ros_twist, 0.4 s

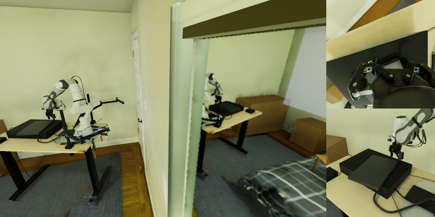R 557 -172 94, 9 -5 -99, -94 32 -10, 84. Camera -1005 1660 999, 3 -93 -37, -100 -3 0

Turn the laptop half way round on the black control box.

twist: {linear: {x: -0.029, y: -0.007, z: -0.007}, angular: {x: 0.00, y: 0.00, z: 0.01}}
gripper: {position: 0.084}
